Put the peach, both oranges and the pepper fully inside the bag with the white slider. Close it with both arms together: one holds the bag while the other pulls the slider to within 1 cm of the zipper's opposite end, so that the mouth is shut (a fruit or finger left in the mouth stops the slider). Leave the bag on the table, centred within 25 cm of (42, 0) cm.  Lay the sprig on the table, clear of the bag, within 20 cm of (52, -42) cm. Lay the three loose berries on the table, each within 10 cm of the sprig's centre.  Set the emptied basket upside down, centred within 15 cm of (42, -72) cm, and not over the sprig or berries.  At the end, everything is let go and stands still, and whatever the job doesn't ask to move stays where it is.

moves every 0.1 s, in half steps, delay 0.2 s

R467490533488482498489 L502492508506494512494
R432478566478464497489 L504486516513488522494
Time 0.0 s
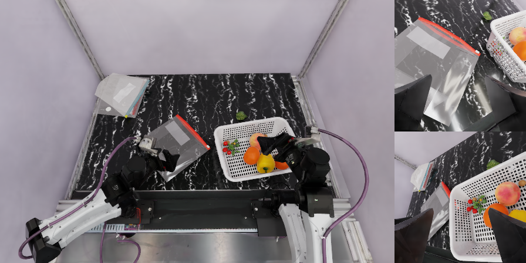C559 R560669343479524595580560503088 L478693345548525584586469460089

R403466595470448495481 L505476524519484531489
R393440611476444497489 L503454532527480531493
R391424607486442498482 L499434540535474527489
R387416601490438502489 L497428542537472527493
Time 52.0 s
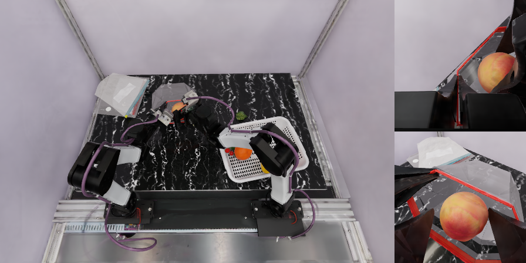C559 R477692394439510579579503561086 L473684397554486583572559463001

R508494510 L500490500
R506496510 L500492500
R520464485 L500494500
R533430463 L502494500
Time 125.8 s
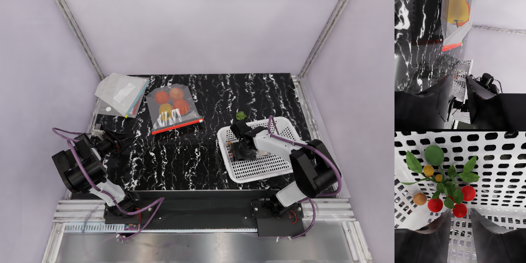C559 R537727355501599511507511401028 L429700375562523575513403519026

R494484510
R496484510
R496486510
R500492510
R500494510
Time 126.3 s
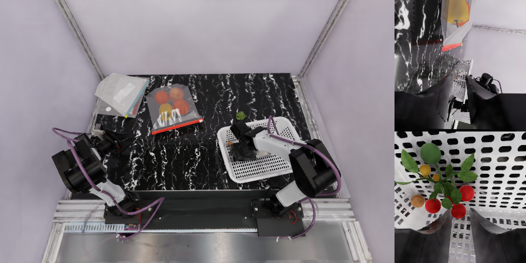C559 R537727355501599511507511401028 L429700375562523575513403519026

R500496508
R498498506502500500494
R496498506502500500494
R496498506502500500489
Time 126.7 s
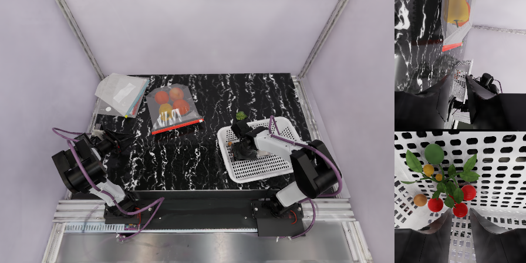C559 R537726356500599512507512401026 L429700375562523575513403519026

R496498506502500500489
R496498506502500500489
R498498504502500500490
R498500504500500500494
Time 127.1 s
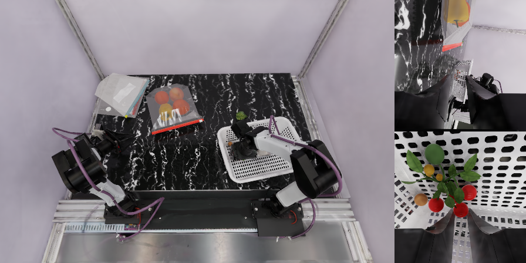C559 R537726356500599512507512401019 L429700375562523575513403519026

R498500502500500500494
R500500502500500500494
R500504500500500498504
R502504498
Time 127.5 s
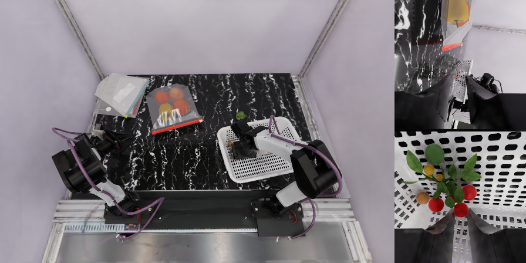C559 R537726357500599513507513401019 L429700375562523575513403519026

R502504498
R502504498
R502504498
R502504498
R502504498
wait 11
R522454499
R544404499
R558360502
R562330504
R538334511498490502500
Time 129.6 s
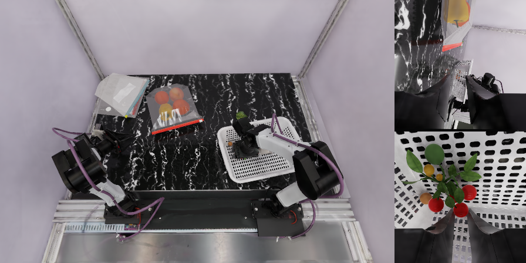C559 R541718359501599514504514401019 L429700375562523575513403519026

R516352510490484500500
R483372528486482500500
R461390545486480500500
R442420568486480502500
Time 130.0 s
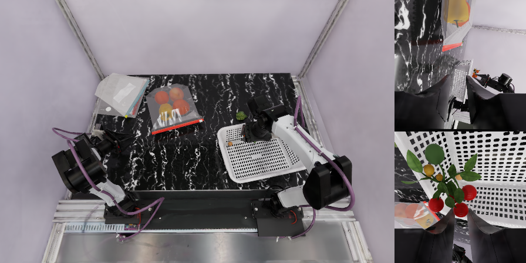C559 R545694366500598520505520402019 L429700375562523575513403519026

R428440582488480504500
R418472592490478506500
R413494596492478506500
R422536580492480506500
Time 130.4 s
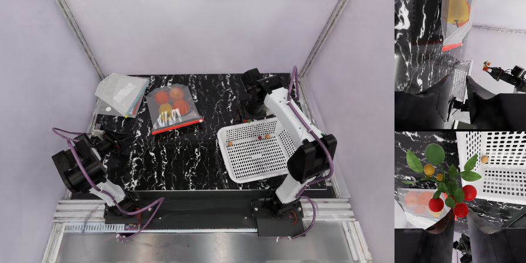C559 R535681384498598518511519402019 L429700375562523575513403519026

R432562568494482506500
R447598547496484506500
R451612551502486508500
R457628551506488508500
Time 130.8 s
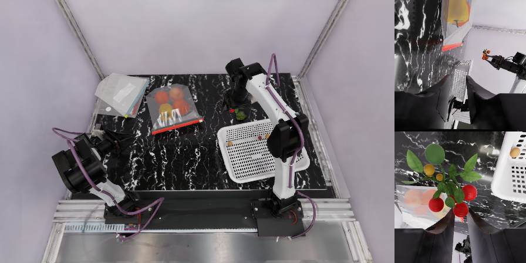C559 R526689396497599514517514402019 L429700375562523575513403519026

R461644547506490508500
R467640537506492508500
R471624531508492510500
R475582525510492510500
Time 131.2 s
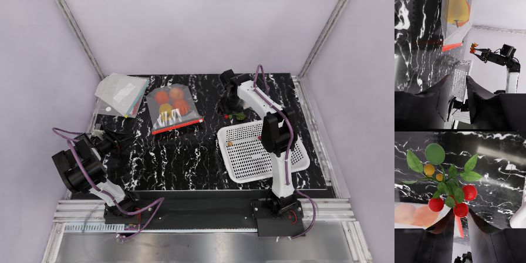C559 R523714402497599511519511402019 L429700375562523575513403519026

R477548521512492510500
R478520517510492510500
R480510511508494508500
R484504504504494506517
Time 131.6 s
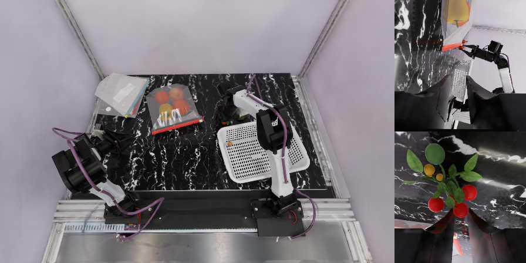C559 R522726404496599513519513403019 L429700375562523575513403519026

R486504498500494506517
R488504494498494504514
R490504492498494504500
R490504492498494504500
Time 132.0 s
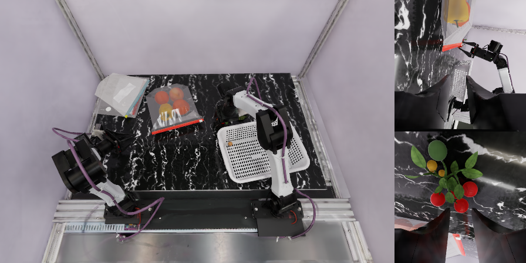C559 R521726406495599516519517403035 L429700375562523575513403519026

R490504492498494504500
R490504492498494504500
R494458490498494502500
R498414488500494500500
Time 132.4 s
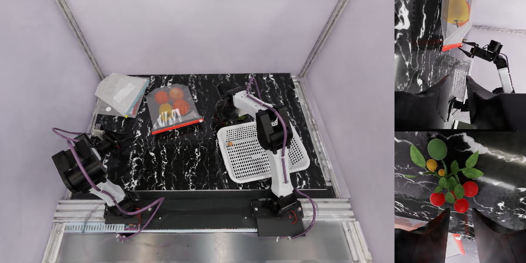C559 R520726405494599516520517403035 L429700375562523575513403519026

R509386478508478494500
R515362472518464490500
R523358459526450483500
R529360453529442479500
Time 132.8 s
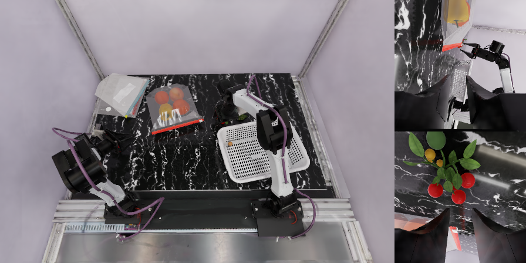C559 R520720402493599514528515405035 L429700375562523575513403519026

R535378449531438475500
R542400443529436471500
R544420443527436469500
R545428447529436469500
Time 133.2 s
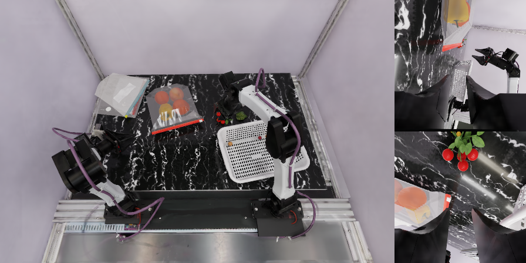C559 R521703396493596525551525418035 L429700375562523575513403519026

R543440449531436471500
R541450451533436473500
R537464459535436475500
R531474469539436475500
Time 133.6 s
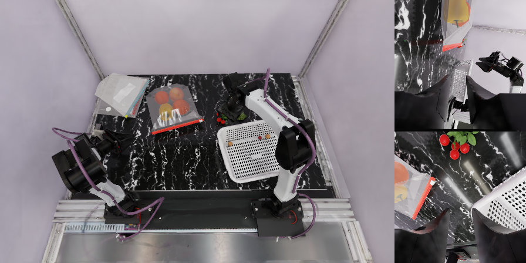C559 R527697384495594533579524444035 L429700375562523575513403519026

R529492473539436477500
R527504475541436477500
R525518479543436479500
R522526483543434481500
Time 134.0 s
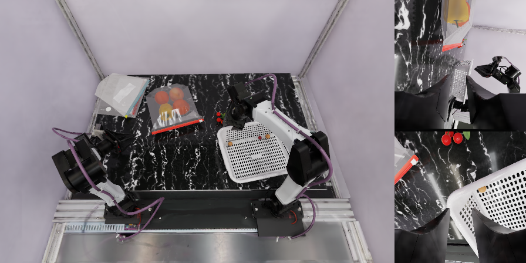C559 R531699375493591540593520470035 L429700375562523575513403519026

R518532488546434483500
R514534492546434485500
R508536490546432487500
R504532492546432489500
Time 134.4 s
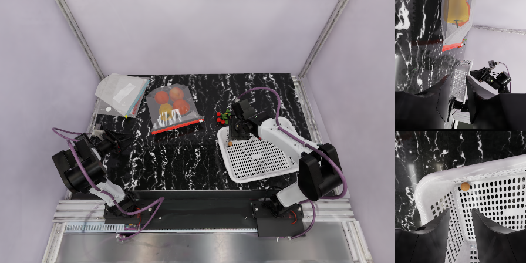C559 R539712364489587547599510506035 L429700375562523575513403519026

R494508508540450495500
R487484522534468501500
R481464537528484505500
R481462533522492507500
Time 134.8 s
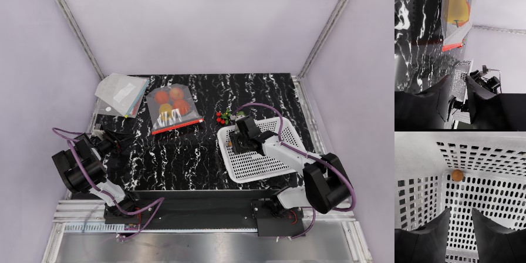C559 R543721358482584551595501531035 L429700375562523575513403519026

R487468524516496508500
R488472518514498508500
R490476516512498508500
R494482512508500506500
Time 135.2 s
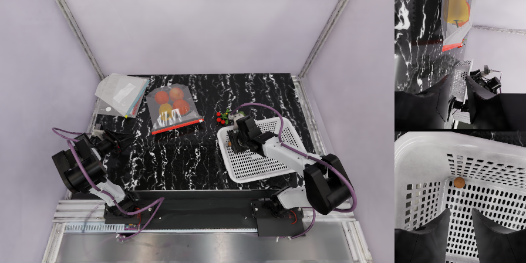C559 R541719361478580556593500536035 L429700375562523575513403519026

R498494506
hold
R502504498
R502504498
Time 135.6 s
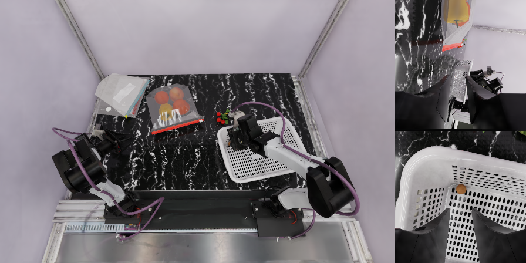C559 R540716363476576560593501537035 L429700375562523575513403519026

R502504498
R502504498
R500504498
R500504498
R502504498
R502504498
R502504498
R496524508500502498500
R492542516
R489552524504502498500
R489546526506502498500
R487528528510502502500
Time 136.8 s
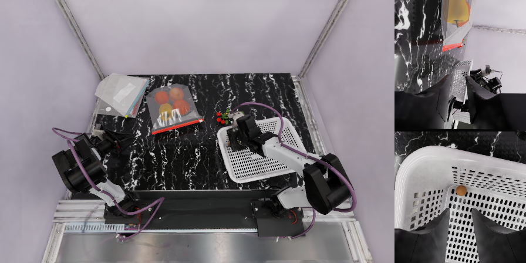C559 R540722363477578557593500537035 L429700375562523575513403519026

R487516532512502502500
R491512528510504502500
R495512524508504500500
R497512520506504500500
